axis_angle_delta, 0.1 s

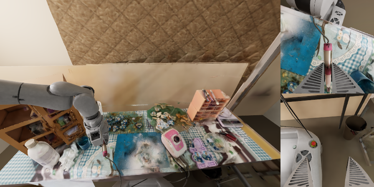R 25 -341 -198, 49 2 -87, -1 -100 -3, 119. L 336 237 59, 0 1 -100, -40 91 1, 19. Base. Camera 53 27 618, 81 0 -58, 0 -100 0

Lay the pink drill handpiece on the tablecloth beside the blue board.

right position: 0.0 0.0 0.0
left position: -0.5 0.8 -1.6; rotation: -0.43 0.24 -0.87 1.6; gripper: 1.4
base: 0.0 0.0 0.0
